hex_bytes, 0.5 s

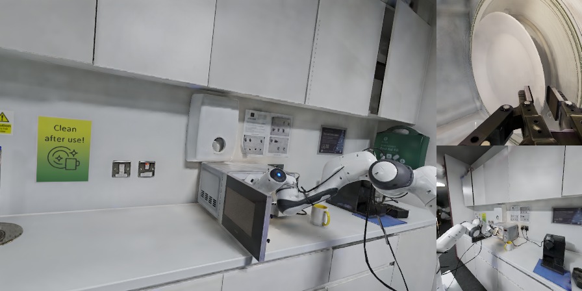R 173 402 1255, -31 63 71, 26 77 -58, 23. Camera 477, 1 9 100, 99 -11 0

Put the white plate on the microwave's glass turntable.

80B7F58027FE7FE7F7A81
